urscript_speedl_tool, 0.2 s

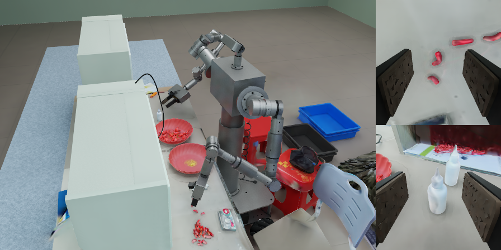R -150 1144 1924, -76 39 -52, -56 1 83, 48. L 37 1179 1094, -23 97 0, 26 6 96, 46. Camera 1255, 0 56 83, 100 0 0

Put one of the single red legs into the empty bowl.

speedl(in_tool([0.000, 0.000, 0.000, 0.00, 0.00, 0.00]), a=5) # right
rq_move(100) # right
speedl(in_tool([-0.027, -0.016, 0.060, -0.23, -0.46, 0.79]), a=5) # left
rq_move(138) # left
